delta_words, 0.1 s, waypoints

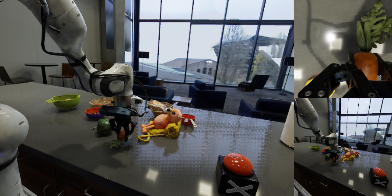R -101 378 647, 0 100 -1, -95 0 33, 36. Camera 413, 1 26 96, 100 -4 0

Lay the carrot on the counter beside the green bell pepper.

R right 7 down 11 away 10 tipaway 0 close 36
